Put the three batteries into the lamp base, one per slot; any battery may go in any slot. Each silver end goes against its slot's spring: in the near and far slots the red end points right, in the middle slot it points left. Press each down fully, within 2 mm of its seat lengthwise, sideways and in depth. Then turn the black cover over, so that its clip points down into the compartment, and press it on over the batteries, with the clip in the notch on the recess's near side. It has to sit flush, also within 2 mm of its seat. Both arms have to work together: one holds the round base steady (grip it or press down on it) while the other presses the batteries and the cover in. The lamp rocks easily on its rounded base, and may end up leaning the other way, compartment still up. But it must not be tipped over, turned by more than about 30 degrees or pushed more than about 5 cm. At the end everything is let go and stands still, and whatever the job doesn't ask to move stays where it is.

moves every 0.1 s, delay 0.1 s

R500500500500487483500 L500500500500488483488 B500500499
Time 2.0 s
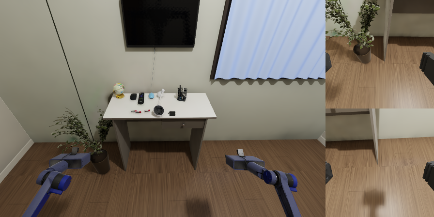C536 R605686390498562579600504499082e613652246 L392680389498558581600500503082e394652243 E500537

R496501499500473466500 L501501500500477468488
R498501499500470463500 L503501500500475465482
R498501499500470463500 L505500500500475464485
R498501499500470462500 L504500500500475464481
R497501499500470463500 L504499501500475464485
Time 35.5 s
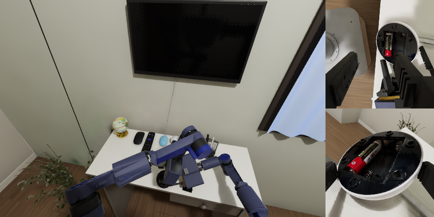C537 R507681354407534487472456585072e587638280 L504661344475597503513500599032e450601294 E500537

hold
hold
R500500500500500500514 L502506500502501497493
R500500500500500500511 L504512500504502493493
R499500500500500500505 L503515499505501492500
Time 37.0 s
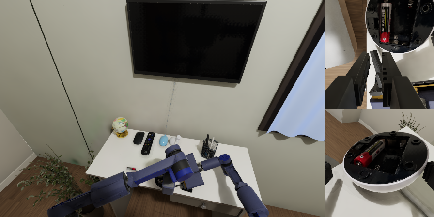C537 R507682354407534487471456585081e587638279 L507672344499598519516481597011e433619290 E500537

L501506499502501497500
L501505499501500497500e498510489
L501504499501500498490e501510489
L502504498501500498490
L502504499501501497500
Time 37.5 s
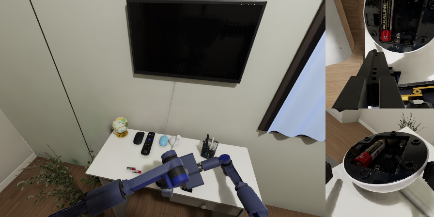C537 R507682354407534487471456585081e587638279 L508675343504597522515477596000e431624286 E500537

L501504500501501497500
L501504500502500498500
L501504499502500498500e500508490
L501505499501500498500e500508489
L501505499501500498500
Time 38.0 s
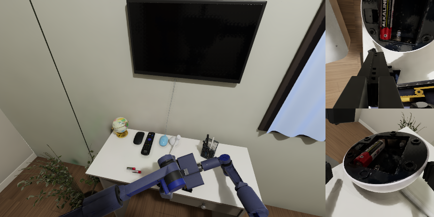C537 R507682354407534487471456585081e587638279 L508677344508596525515474595000e429627283 E500537

L502503499501501498500
L501504499501501497500
L501504500
L500502500e502504494
Le503503494
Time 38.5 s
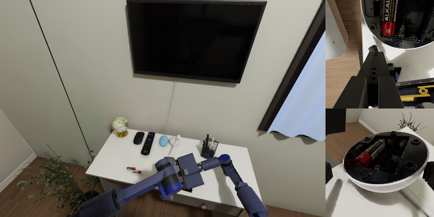C537 R507682354407534487471456585081e587638279 L510678343513595527515471595000e427629281 E500537

hold
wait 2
R498500501
R496500502
R497500502
R497500502
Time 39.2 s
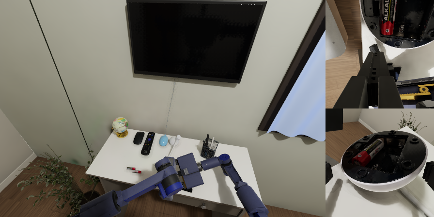C537 R507682354407535487471456585081e587638280 L510678343513595527515471594000e428630279 E500537

R497500502
R497500502
R497501501
R497501500
R496501499
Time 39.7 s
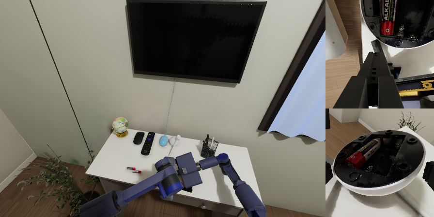C537 R505682355407535487471456585081e586637281 L510678343513595527515471594000e428630279 E500537

R496501499
R498501500
hold
hold
R500500500500500500485
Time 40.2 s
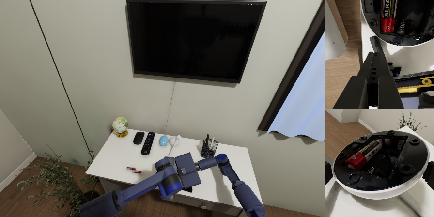C537 R504683355407535487471456585081e585637281 L510678343513595527515471594000e428630279 E500537

R500500500500500500485
R499500500500500500487
R500500500500500500488
R500500500500500500488
R500501498
R500501497
R499501498
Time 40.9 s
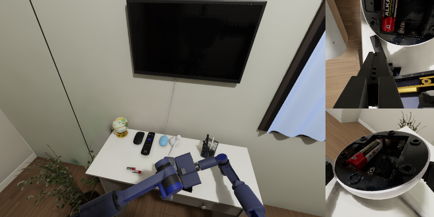C537 R504683355407535487472456585079e585637281 L510678343513595527515471594000e428630279 E500537

hold
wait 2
L497504503498500496500
L494507507496500493500
L493509509496500492500
L496506505497501495500
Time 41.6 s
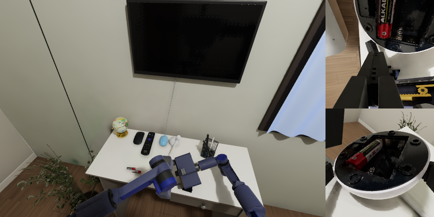C537 R504683354407534487471456585079e585637281 L508680345520595524513473595000e425631279 E500537

L494505504498500498500
L492506506
L491507506
L493506505
L495504504
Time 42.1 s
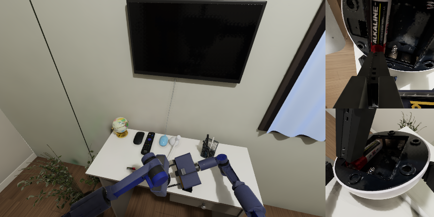C537 R504683354407535487471456585079e585637281 L505683348523595522513475596000e421632279 E500537

L496503503
L496502504
L496501505
L498501503
hold
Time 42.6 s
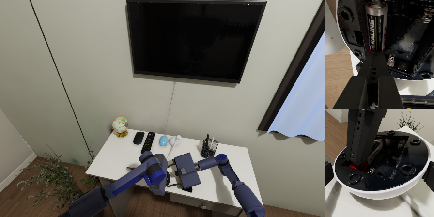C537 R504683355407535487472456585079e585637281 L504684350524595521513475596000e419632280 E500537

L498496497500500500514
L497492493500500500510
L496491492
L498493494
L498493494500500500521
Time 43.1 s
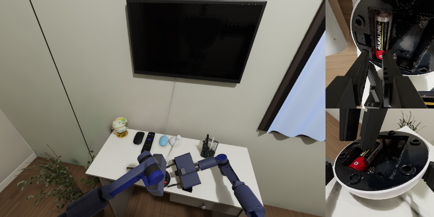C537 R504683355407535487472456585079e585637281 L502681348523595522513475596011e418633279 E500537

L498490493500500500521
L498489493500500500509
L498493496
L499498499
hold
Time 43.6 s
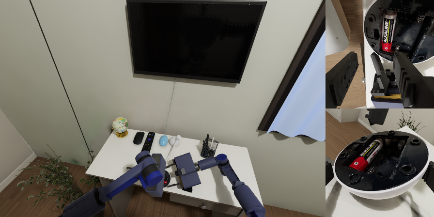C537 R504683355407535487472456585079e585637281 L501677345523595522513475596032e418633280 E500537

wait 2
L491495508498499504500e503493510
L470479525495498514500e510474533
L456461535493498521500e515458547
L466461527495498516500e512463537
L488480511499499506500e505484516
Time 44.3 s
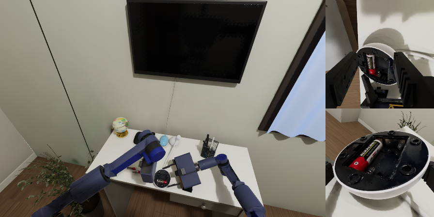C537 R504683355407535487472456585079e585637281 L487667354502599514514486598032e421624291 E500537

L498496502
hold
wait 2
L500504501499501501500e501498502
L498514504498501504500e504494505
L494525509497501507500e507489507
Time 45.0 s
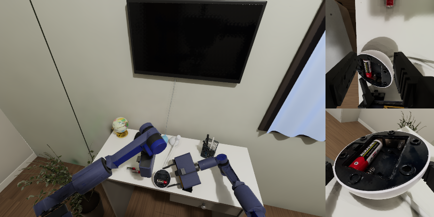C537 R504683355407535487472456585079e585637281 L485666356498599512515488598032e423619295 E500537

L488531514496501509500e510485510
L481532517496500511500e511482511
L475529520496498511500e512481511
L473522521498497509500e511482509
L475515517499497507500e507487507
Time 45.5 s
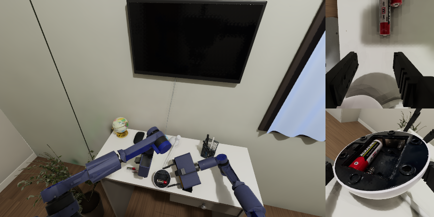C537 R504683355407535487472456585079e585637281 L475682364480598505516499599032e428611300 E500537

L483508511499498504500e504492504
L494502505e501497501
hold
hold
hold
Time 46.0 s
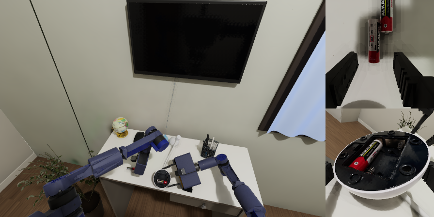C537 R504683355407535487472456585079e585637281 L469685368475597503513500599032e429608301 E500537

hold
L498506499500502500500
L496511498500503500500
L495513498500503500500
L497509499
L497507499
L497508499
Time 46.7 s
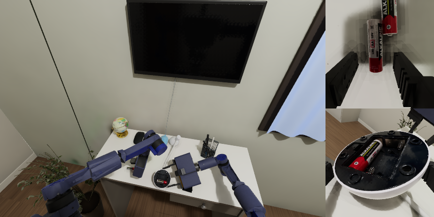C537 R504683355407535487472456585079e585637280 L468689367475597504517500599032e428610300 E500537

L500508499
L503507498
L502504499
hold
L500500500500500500469
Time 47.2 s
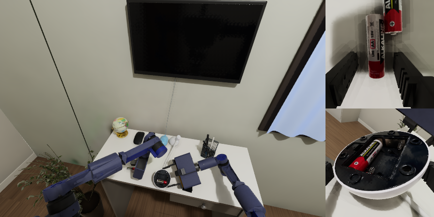C537 R504683355407535487472456585079e585637280 L468692367475597504517500598032e429610300 E500537

L501500500500500500468
L500500500500500500482
L500500500500500500488
L500501499500500500488
L500500499500500500488
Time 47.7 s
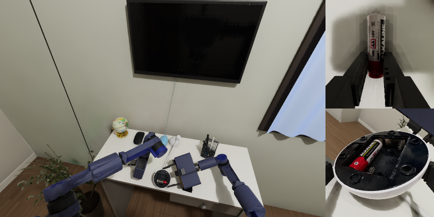C537 R504683355407535487472456585079e585637280 L468692367475597505518500598013e428611299 E500537

L499494500505502500490
L498489501510503501490
L496488501510503501490
L498492500507502500490
L498492500507501500490
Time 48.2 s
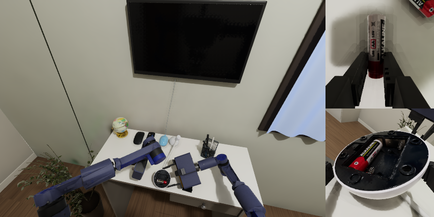C537 R504683355407535487472456585079e585637281 L468688368475595517521488597013e420616298 E500537

L499488500510502501490
L499487501511503501490
L499492500507502500490
L499498499497520507490
L499500500490539514490
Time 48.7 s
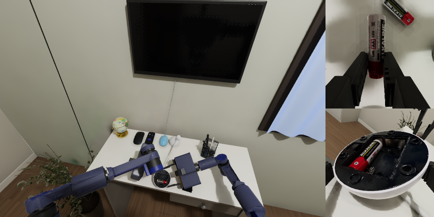C537 R504683355407535487472456585079e585637281 L468683368475591531532477592013e414619297 E500537

L499499502489542515490
L499499501489541515490
L499499501489541515490
L499499501488542515490
L499499501488542515490
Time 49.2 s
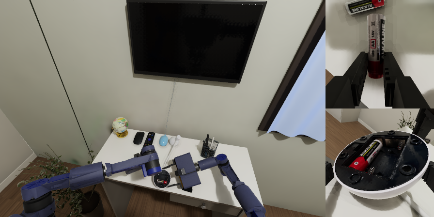C537 R504683355407535487472456585079e585637281 L467683368474591532592512538013e410613303 E500537

L500499501489541515490
L500499500489541514490
L499499500489542514490
L499500501489542515490
L499500501489541515490
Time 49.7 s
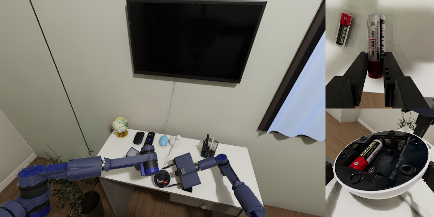C537 R504683355407535487472456585079e585637281 L468683368475591532580538454013e407606308 E500537

L499499501489541515490
L499499501489542515490
L500499501494522508490
hold
hold
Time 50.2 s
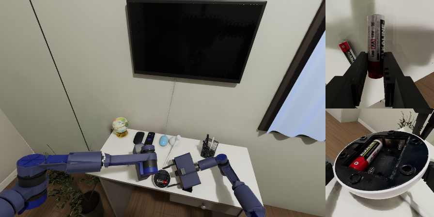C537 R504683355407535487472456585079e585637281 L468683368475591532528538412013e408599312 E500537

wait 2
L511488492503506503490e505496502
L534461474510519510490e519486504
L547442461516528515490e529478505
L536453468515522512490e525481504
L515480486507509504490e511492501
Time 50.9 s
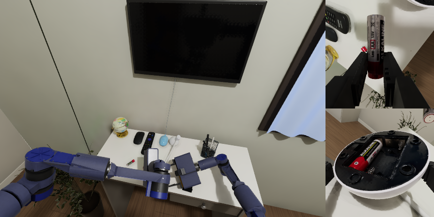C537 R504683355407535487472456585079e585637281 L481666357473581553497554416013e414594314 E500537

L503496498
hold
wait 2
L506511495503504502490e507505496
L521529484508511505490e521515488
L525532479508513505490e524516486
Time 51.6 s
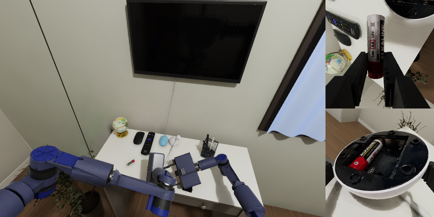C537 R504683355407535487472456585079e585637281 L486666354475575562486561422013e418593313 E500537

L513516487504507502490e511508493
L502503497
hold
hold
hold
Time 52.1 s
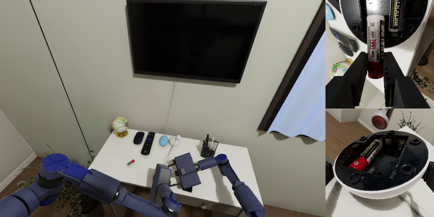C537 R504683355407535487472456585079e585637281 L491672349479570568478564426013e424597310 E500537

L503505501
L506510502
L508512502500500501490
L508511502
L505506500
L504506501
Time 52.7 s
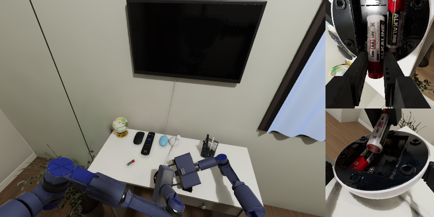C537 R504683355407535487472456585079e585637281 L494677351478570568478564427013e428598308 E500537

L505508503
L504506502
L503505502499502499490
L503507503499502498490
L503506503499501498490
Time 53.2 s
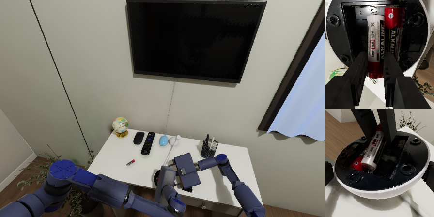C537 R504683355407535487472456585079e585637281 L496680352480571568477564427013e429599307 E500537

L504506502499502498490
L503504501
L502502500
L501502500
L501502499500500500514
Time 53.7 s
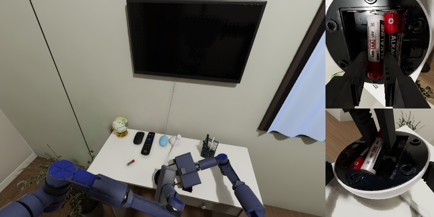C537 R504683355407535488472455585079e585637281 L497681353482571568477564427013e429599307 E500537

L501501499500500500508
L501501499
L500503499
L500502499
hold
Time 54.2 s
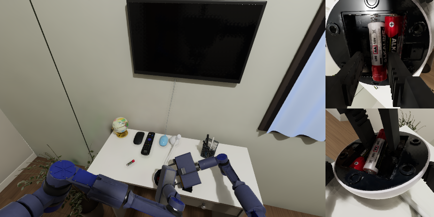C537 R504683355407535488472455585079e585637281 L498681353483571569477565427021e428599307 E500537

hold
L499496497498501497508
L497491494497502495508
L496493497498501496500
L496493497498502495500
L495491493497503492500
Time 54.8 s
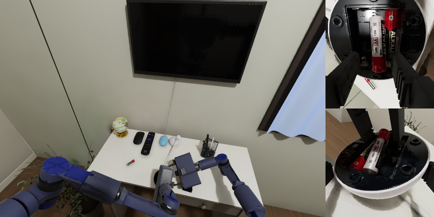C537 R504683355407535487471456585079e585637281 L497679351488574566479563425028e423599309 E500537

L496494497498501495500
L498499500
hold
hold
hold
L500501500500500500472
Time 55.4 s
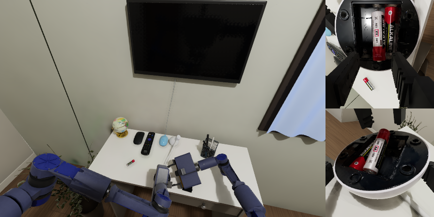C537 R504683355407535487471456585079e585637281 L495677350494576565481563424028e417598311 E500537

L500501500500500500472
L500500500500500500486
hold
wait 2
L503505500
L507510501
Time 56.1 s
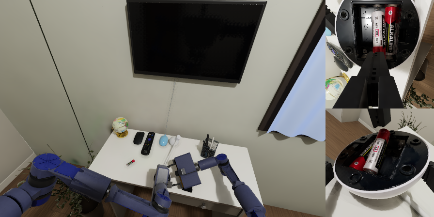C537 R504683355407535487471456585079e585637281 L496677350494576565481563425000e417598311 E500537

L507510502
L506508502
L505507503
L503506503
L502505502
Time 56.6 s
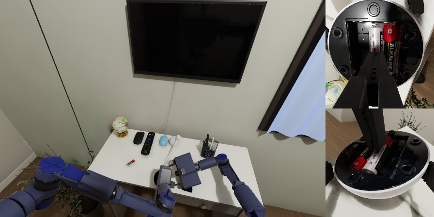C537 R504683355407535487471456585079e585637281 L499681352494576565482563425000e420599310 E500537

L502506502
L502504501
L501502500
L499496497498501499514
L497491495496501499506
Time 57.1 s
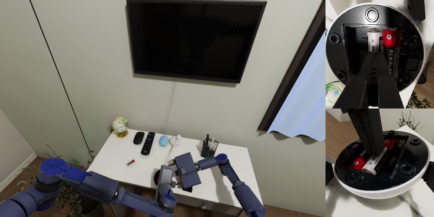C537 R504683355407535487472456585079e585637281 L500682353494576565482563425003e421600309 E500537

L495488496495500499500
L498492498
L499492498494501498507
L500489496488502497507
L499491498490501497500
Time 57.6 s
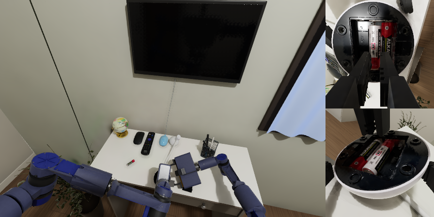C537 R504683355407535487472456585079e585637281 L498678350498583556482554418009e416597312 E500537

L499490498490501497507
L500488496487502497507
L500490498490502497500
L499491499490501497508
L498488498488502496508
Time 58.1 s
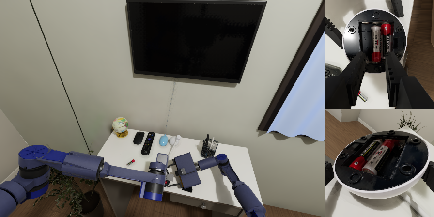C537 R504683355407535487472456585079e585637281 L499672348505593538481538409020e409592315 E500537

L498490499491501497500
L498491499490501497508
L499488496487502496508
L499490498490501497500
L500496499493478495500
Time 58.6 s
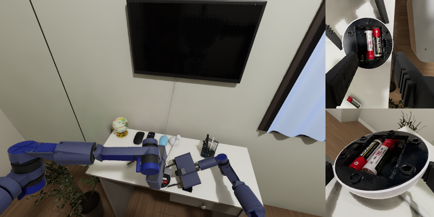C537 R504683355407535487472456585079e585637281 L498666346512598517479520404032e404590316 E500537

L500500500494455493500
L500502499494452493500
L500501499494452493500
L500501499494452492500
L500501499494452492500
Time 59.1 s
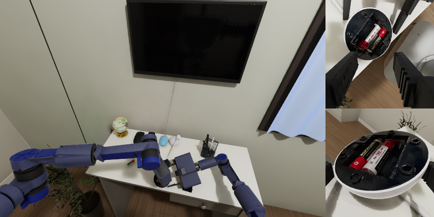C537 R504683355407535487472456585079e585637281 L498665347512598516561505421032e405596314 E500537

L500501499493452493500
L501501499493452492500
L500501499494451492500
L500501499494451493500
L501501498494452493500
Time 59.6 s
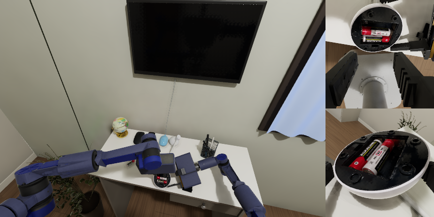C537 R504683355407535487472456585079e585637281 L498665347512598516599487507032e407606308 E500537

L501501498494452492500
L501501499494452492500
L500501499494452492500
L500501498494452492500
L501501498493452492500
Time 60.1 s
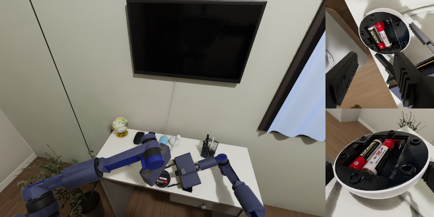C537 R504683355407535487472456585079e585637281 L498665347512598516547480586032e412615300 E500537

L501501499493452492500
L501501499494452493500
L501501498497474496500e535525461
L504503493498496498500e513509485
hold
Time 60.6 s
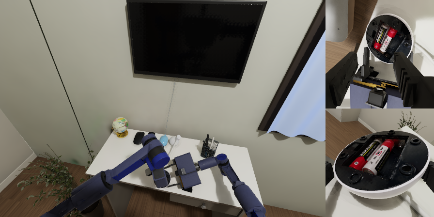C537 R504683355407535487472456585079e585637281 L498665346512598515477488596032e424626287 E500537

hold
hold
L496501507500498500500e500499501
L484501527500492499500e499498503
L469503548500486497500e499498505
L455509559499483496500e498497506
